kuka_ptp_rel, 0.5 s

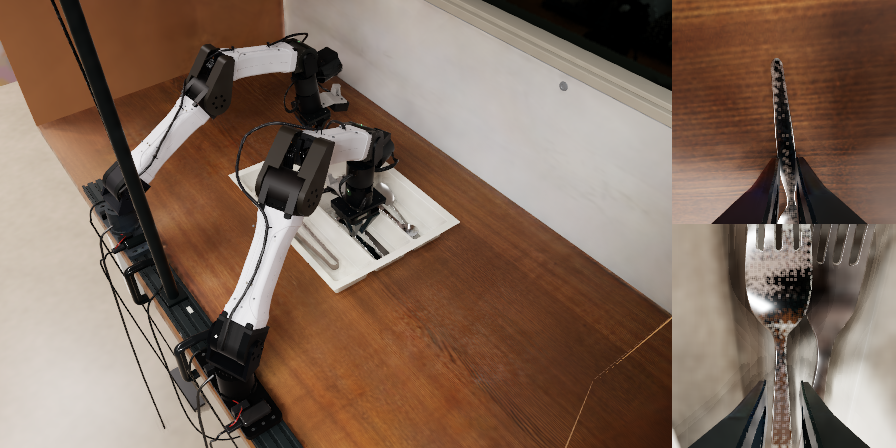R joints 25 131 105 -63 -1 -66, 403 -64 25, -2 2 -100, 100 -1 -2, 20. L joints 4 150 138 -68 0 11, 539 294 14, 14 0 -99, -10 -99 -1, 11. Camera -195 -834 987, 41 59 -70, 81 -59 -1

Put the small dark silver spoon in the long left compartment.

R: PTP_REL {A1 -0.68, A2 -0.78, A3 14.33, A4 -14.68, A5 0.02, A6 1.84}
L: PTP_REL {A1 -0.36, A2 -7.63, A3 -2.04, A4 -3.69, A5 -0.28, A6 -0.65}
L: GRIP(6.6)
